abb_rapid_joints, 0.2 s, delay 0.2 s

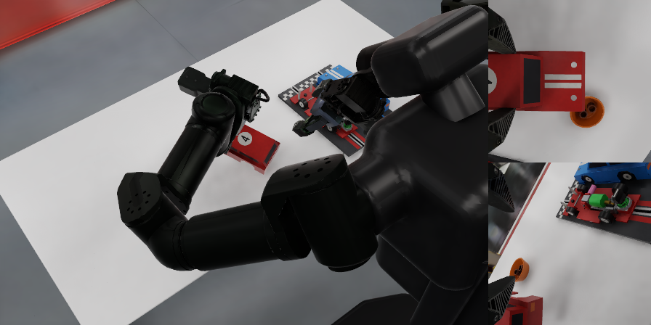R joints -60 -46 81 -130 73 -36 88, 421 -101 165, 68 -5 -73, -32 88 -36, 80. L joints -56 38 -69 -104 139 4 75, 481 52 121, 29 -18 -94, 38 -88 29, 64. Camera -280 566 1170, 51 -36 -78, -59 -81 -1
T_ROB_R: MoveAbsJ [-60.5,-46.2,80.7,-129.6,72.9,-36.5,87.6], vmax, fine, tool0;
T_ROB_R: g_MoveTo 79.8;
T_ROB_L: MoveAbsJ [-55.8,37.9,-68.8,-104.2,138.8,4.3,75.4], vmax, fine, tool0;
T_ROB_L: g_MoveTo 64.1;

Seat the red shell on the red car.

T_ROB_R: MoveAbsJ [-59.7,-45.1,81.6,-128.9,74.7,-36.3,87.8], vmax, fine, tool0;
T_ROB_R: g_MoveTo 79.9;
T_ROB_L: MoveAbsJ [-57.0,30.3,-70.8,-101.0,135.6,1.3,75.7], vmax, fine, tool0;
T_ROB_L: g_MoveTo 51.9;
